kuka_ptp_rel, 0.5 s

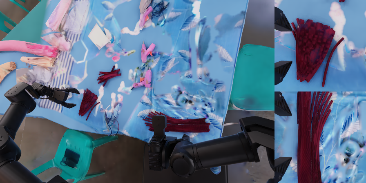R joints -63 -36 105 -138 -127 -16 -90, 226 -35 50, 17 1 -98, 5 -100 0, 92. L joints 62 112 24 -57 14 -33 -55, 392 588 62, 1 -1 -100, -97 24 -1, 68. Camera 289 -204 865, 17 41 -90, 7 -91 -41

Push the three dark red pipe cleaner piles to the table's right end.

R: PTP_REL {A1 -4.05, A2 3.04, A3 4.90, A4 0.51, A5 -3.01, A6 -4.72, A7 2.47}
R: GRIP(91.8)
L: PTP_REL {A1 11.03, A2 4.45, A3 3.19, A4 14.46, A5 4.81, A6 -9.43, A7 1.35}
L: GRIP(68.5)
